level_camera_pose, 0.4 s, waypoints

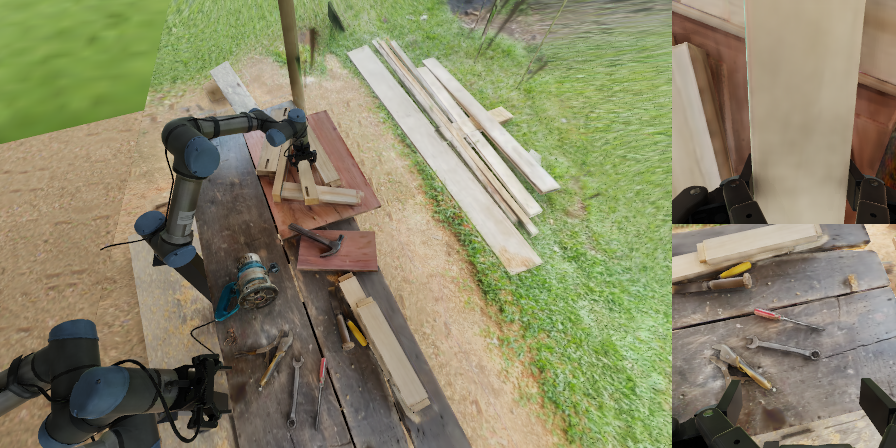R -257 849 54, 45 89 6, 17 -2 -98, 87. L -161 1193 1065, 2 99 -10, -97 0 -23, 62. Camera 1279, 0 85 53, 100 0 0
R436712264545589506517498402087 L460798516502599490403500477062

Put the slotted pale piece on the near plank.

L459783516503599490403500477022
